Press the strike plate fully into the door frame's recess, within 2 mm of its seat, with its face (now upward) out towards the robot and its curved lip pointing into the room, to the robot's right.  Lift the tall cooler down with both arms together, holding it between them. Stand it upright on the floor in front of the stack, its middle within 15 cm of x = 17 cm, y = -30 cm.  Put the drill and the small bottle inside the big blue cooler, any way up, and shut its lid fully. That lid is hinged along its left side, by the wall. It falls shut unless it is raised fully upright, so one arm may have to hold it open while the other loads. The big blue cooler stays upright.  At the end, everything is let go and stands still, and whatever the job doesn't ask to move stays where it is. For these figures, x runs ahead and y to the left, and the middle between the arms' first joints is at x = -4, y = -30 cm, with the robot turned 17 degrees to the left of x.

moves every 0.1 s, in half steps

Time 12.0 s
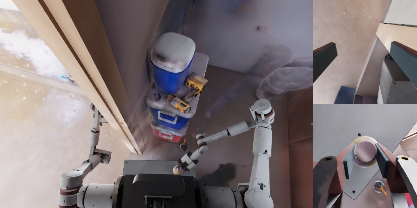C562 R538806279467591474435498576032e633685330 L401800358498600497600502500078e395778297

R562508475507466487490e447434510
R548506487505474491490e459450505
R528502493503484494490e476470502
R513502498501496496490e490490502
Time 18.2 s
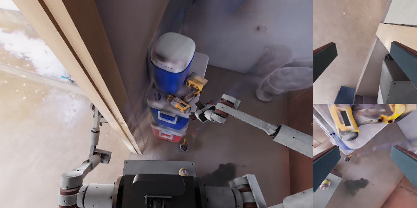C562 R558699349504585552586471541077e622603257 L401800358498600497600502500078e395778297

R527438591512562536500e496502513
R531442584511556535500e499502510
R532448574509548531500e499502510
R532456560508540524500e497500509
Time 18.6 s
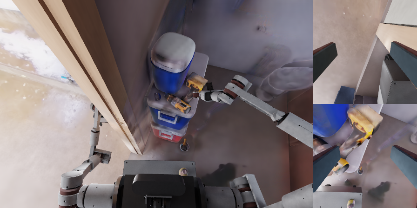C562 R564687366505582557600493501077e621604260 L401800358498600497600502500078e395778297

R525468543508530518500e497500506
R515482525505516510500e500500503
R507494510500506503500e500500503
R500498503
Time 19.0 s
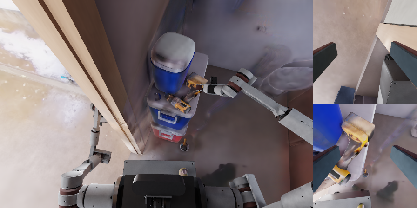C562 R567684371506581558599500490077e621604261 L401800358498600497600502500078e395778297

R500500500
hold
hold
R500506503497506503500e498502511
R496522507485518510500e486508541
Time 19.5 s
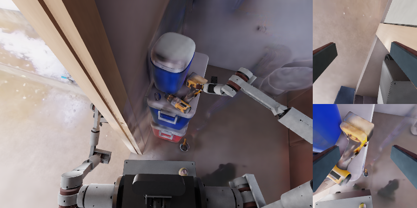C562 R567685371507583555599502485077e620604264 L401800358498600497600502500078e395778297

R489544512468532517500e471516580
R478560512460542520500e461528609
R465568505453546521500e457542619
R456568497450544521500e456552620
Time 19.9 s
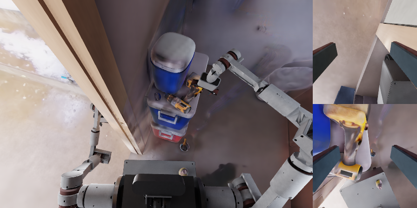C562 R562697371506597523588506453077e612611285 L401800358498600497600502500078e395778297

R453560492454538517500e459556607
R460546490464528512500e467550584
R473528494478516506500e479532549
R490514499490506502500e491514522
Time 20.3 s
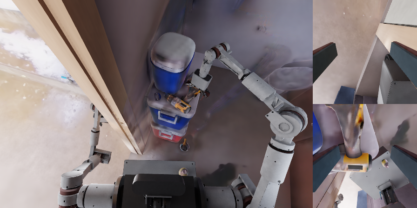C562 R555705369500600500578500437077e606619300 L401800358498600497600502500078e395778297

R499504501
hold
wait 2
R497512506503500503500e507502501
R492546517506500505500e516508507
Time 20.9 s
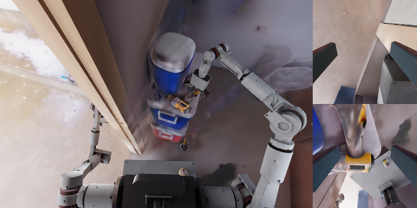C562 R553708370498600501578502437077e607620301 L401800358498600497600502500078e395778297

R487578523507500510500e523516516
R482592522509502511500e529520519
R483582515507502513500e527518515
R489554503505500510500e519512509
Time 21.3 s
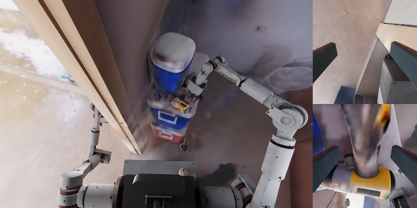C562 R548724375489599508576514437079e611623304 L401800358498600497600502500078e395778297

R499522499e507506504
R501506499
hold
R503502497
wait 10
R509502503497500497500
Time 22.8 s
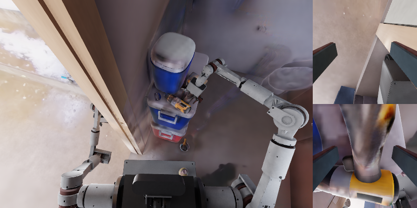C562 R548725375488599508577514437080e612624305 L401800358498600497600502500078e395778297

R513502507496500493500
R513504510496502493500
R512504508e502516516
R510504507497502497500e508516515
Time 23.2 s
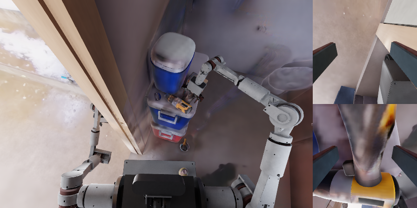C562 R550726377492600506577510437080e611626307 L401800358498600497600502500078e395778297

R509502505496502496500
R510502507
R509502505497502497500
R510504504
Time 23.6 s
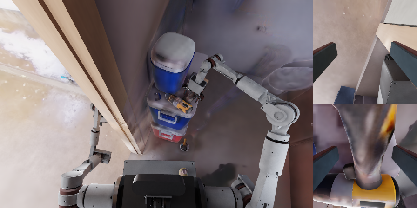C562 R552726378494600503577506437080e610628309 L401800358498600497600502500078e395778297

R509502505498500496500
R506502503
R506502503
R507502504499502499500
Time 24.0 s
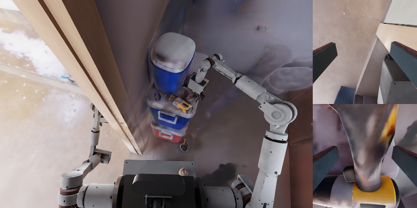C562 R553727378496600502578505437080e609628310 L401800358498600497600502500078e395778297

R507502504
R507502504
R506500503497502497500
R506500503
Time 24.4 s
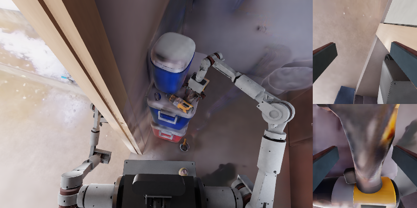C562 R554727379497600501577503437080e608629311 L401800358498600497600502500078e395778297

R504502504e503510508
R506502503
R504502501499500499500
R506502503
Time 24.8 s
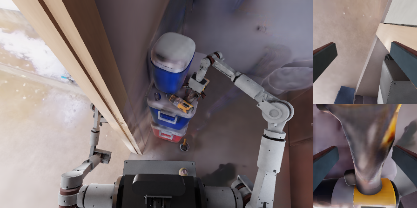C562 R555727379498600500578502437080e609630312 L401800358498600497600502500078e395778297

R504502504497502497500
R504500501
hold
hold
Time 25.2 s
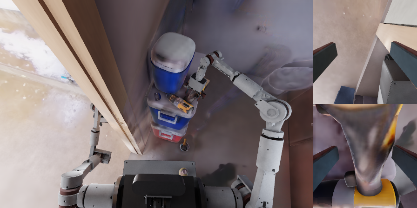C562 R555727380499600499577500437080e608631313 L401800358498600497600502500078e395778297

hold
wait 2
R501500501501500499460
R500500500501500499460
R500500500500500500460
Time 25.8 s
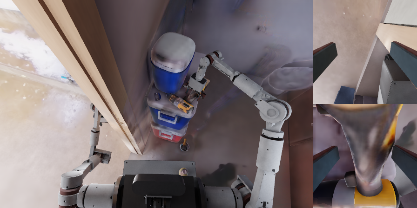C562 R555727380499600499577500436080e608630312 L401800358498600497600502500078e395778297

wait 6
R516474498e510490490
R544426489e527472468
R549418486e531470464
R517454497e515484481
